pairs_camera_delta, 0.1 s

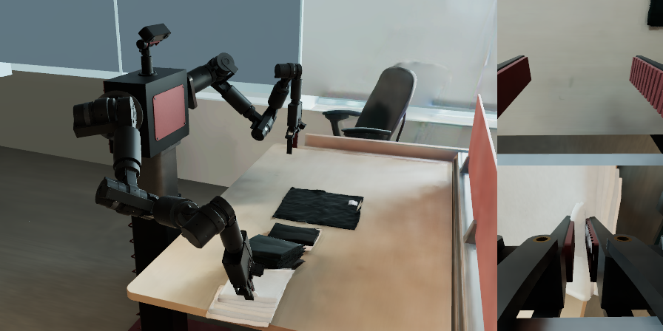R 3 336 1358, 16 68 71, -17 73 -66, 9. L 193 -65 2325, -4 94 34, -33 31 -89, 86. Camera 868, 0 -94 -34

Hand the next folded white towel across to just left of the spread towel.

R: position x=+0 y=-10 z=-4 grip=-9 | L: position x=+0 y=+0 z=+0
